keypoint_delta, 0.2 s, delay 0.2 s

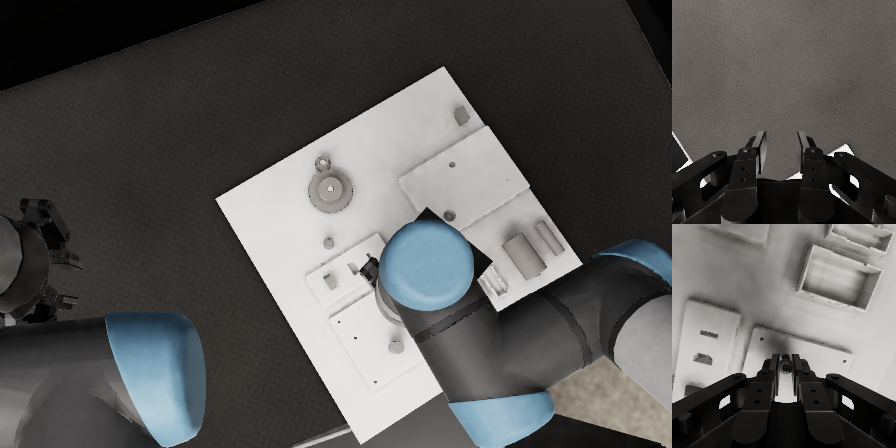R 84 787 56, 3 100 -6, 74 -6 -67, 11. L -273 608 69, 0 100 0, 6 0 100, 28. Camera 833, 0 98 21, 100 0 0

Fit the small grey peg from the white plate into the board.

R507499494498498504482502518 L500500500500500495500500504
